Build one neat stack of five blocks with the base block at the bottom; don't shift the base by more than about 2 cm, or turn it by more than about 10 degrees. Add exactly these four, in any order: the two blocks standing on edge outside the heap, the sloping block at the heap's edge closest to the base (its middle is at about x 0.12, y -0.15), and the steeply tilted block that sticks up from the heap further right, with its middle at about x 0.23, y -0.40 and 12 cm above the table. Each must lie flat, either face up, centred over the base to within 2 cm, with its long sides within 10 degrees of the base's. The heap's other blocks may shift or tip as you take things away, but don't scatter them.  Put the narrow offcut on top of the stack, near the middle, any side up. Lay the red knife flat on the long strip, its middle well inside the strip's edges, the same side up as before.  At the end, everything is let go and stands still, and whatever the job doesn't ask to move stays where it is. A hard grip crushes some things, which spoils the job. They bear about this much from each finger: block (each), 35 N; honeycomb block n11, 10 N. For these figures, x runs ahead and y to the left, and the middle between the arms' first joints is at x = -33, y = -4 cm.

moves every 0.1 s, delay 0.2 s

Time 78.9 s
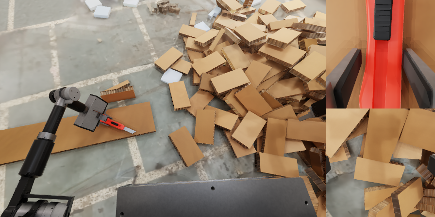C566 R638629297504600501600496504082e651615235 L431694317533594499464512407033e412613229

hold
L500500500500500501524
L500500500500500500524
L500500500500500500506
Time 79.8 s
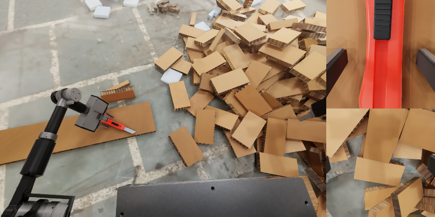C566 R638629297504600501600496504082e651615235 L430696317533594499464512408057e412613229

L499486500
L499486500
L498486500
L499486501
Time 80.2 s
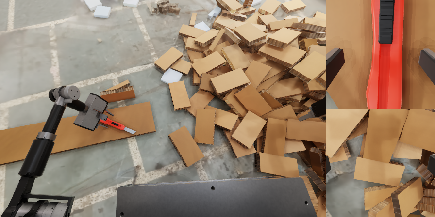C566 R638629297504600501600496504082e651615235 L431691317533594499463512408062e412613229

L499486501
L499488500
L499494500
hold
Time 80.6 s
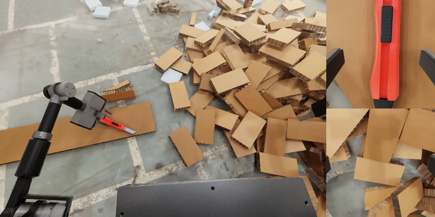C566 R638629297504600501600496504082e651615235 L431685317533594499463512408062e411612229

hold
hold
L502498509500496499500e501498506
L506493532500487497500e503491520
L511484558500477494500e505483536
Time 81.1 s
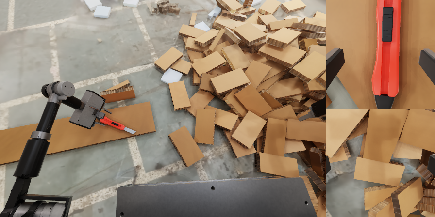C566 R638629297504600501600496504082e651615235 L431684318533594500466512407062e411611232

L514475573500471491500e506476545
L513470575500471490500e506473545
L511471563500476491500e505475538
L507479541500485494500e503482524
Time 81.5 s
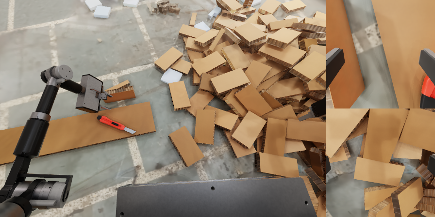C566 R638629297504600501600496504082e651615235 L434677342540591513501513401062e411605243

L502491516499494498500e501492510
L500498503
hold
hold
